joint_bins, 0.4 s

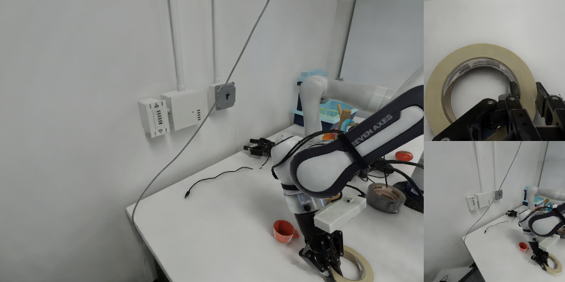R joints -17 59 25 -91 -14 110 22, 505 70 20, -58 9 -81, 16 99 0, 23. Camera 439 472 547, 71 -54 -45, -62 -78 -4

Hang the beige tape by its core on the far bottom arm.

128 128 128 127 128 129 128 1
